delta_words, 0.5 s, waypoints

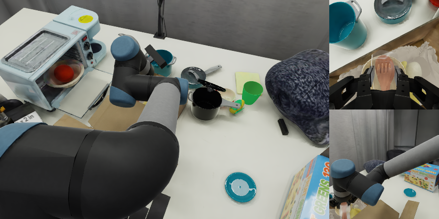R -47 678 648, 24 90 37, 59 17 -79, 36. Camera 777, 0 79 61, 100 0 0

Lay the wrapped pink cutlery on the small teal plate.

R right 4 up 4 away 4 tipaway 0 close 36
